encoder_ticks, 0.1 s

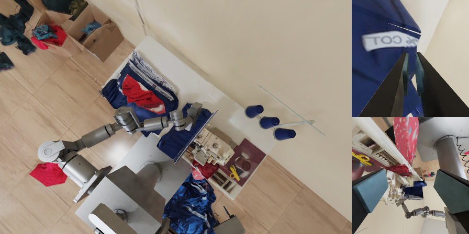R joints 50 -27 97 111 108 -44 -81, 192 -456 130, 30 67 -67, -92 40 -1, 70. L joints 6 112 144 24 -31 -69 31, 590 17 142, 59 -8 -80, 79 28 55, 9. Camera 369 26 1308, 9 7 -99, 63 -78 0
2618,1745,3151,3314,3275,1544,1132,70,2121,3327,3685,2326,1693,1261,2406,9

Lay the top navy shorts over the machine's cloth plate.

2618,1745,3151,3314,3275,1544,1132,70,2122,3330,3688,2319,1695,1267,2406,0
